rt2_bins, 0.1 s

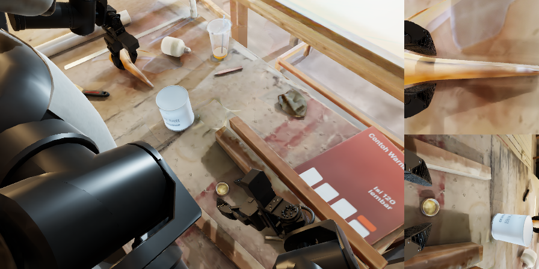R 227 -194 59, 13 79 -60, 99 -17 0, 62. L 470 478 29, 2 13 -99, -99 17 0, 44. Camera 22 -374 769, 37 41 -83, 59 -80 -13

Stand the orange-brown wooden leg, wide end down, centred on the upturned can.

0 128 128 128 128 128 128 82 128 128 131 125 127 128 255
